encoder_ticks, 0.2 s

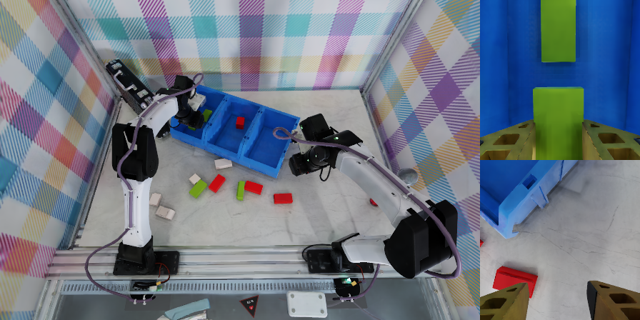R joints 22 78 62 -55 1 2, 276 -198 141, 31 10 -95, 34 -94 1, 44. L joints -12 132 113 -48 3 11, 525 188 61, 34 -13 -93, -40 -92 -2, 31. Camera -109 -2 852, 50 1 -87, -1 -100 -1
2293,2933,2752,1426,2058,2065,44,1914,3555,3329,1498,2085,2178,31

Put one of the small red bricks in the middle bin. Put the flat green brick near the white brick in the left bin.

2293,2933,2752,1426,2058,2065,44,1915,3575,3301,1550,2105,2184,24
